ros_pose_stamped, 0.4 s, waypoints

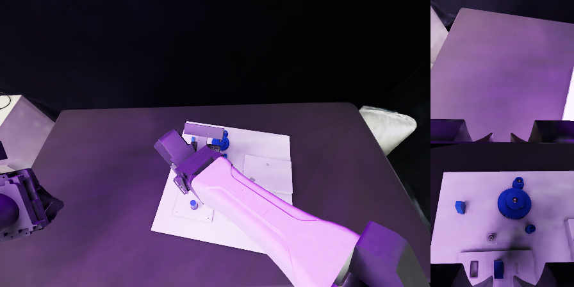R 427 7 40, 60 -19 -78, -28 -96 2, 27. L 318 313 180, 65 9 -75, 14 -99 0, 23. Camera 210 -1 554, 52 -5 -85, -9 -100 0
right_pose: {position: {x: 0.4268, y: 0.0068, z: 0.0402}, orientation: {x: 0.934, y: -0.131, z: 0.327, w: 0.057}}
right_gripper: {position: 0.0270}
left_pose: {position: {x: 0.3179, y: 0.3132, z: 0.1801}, orientation: {x: -0.934, y: -0.066, z: -0.350, w: 0.023}}
left_gripper: {position: 0.0235}

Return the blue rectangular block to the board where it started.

right_pose: {position: {x: 0.4403, y: 0.0089, z: 0.0313}, orientation: {x: 0.933, y: -0.127, z: 0.335, w: 0.042}}
right_gripper: {position: 0.0276}
left_gripper: {position: 0.0245}
